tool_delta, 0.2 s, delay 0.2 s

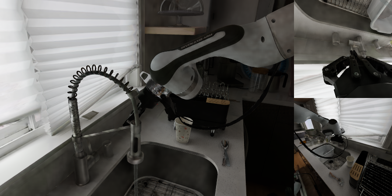R -77 364 665, -63 78 -2, -11 -11 -99, 1. Camera 557, 0 36 93, 100 0 0

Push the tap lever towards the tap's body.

R446483570472466463499
